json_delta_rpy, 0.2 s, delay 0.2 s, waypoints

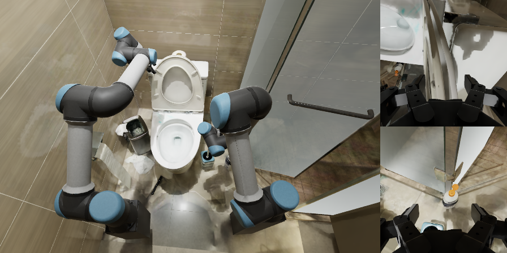R 444 -227 486, 16 -54 -83, -96 -29 0, 80. L 832 202 783, 8 -47 -88, 100 3 7, 62. Camera -186 43 1641, 55 -4 -84, -6 -100 0

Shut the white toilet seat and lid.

{"right": {"position": {"x": 0.2, "y": -0.1, "z": 0.4}, "rotation": {"roll": 0.0, "pitch": 0.0, "yaw": -0.2}}, "left": {"position": {"x": -0.5, "y": -8.2, "z": -15.0}, "rotation": {"roll": 0.2, "pitch": -0.1, "yaw": 0.1}}}
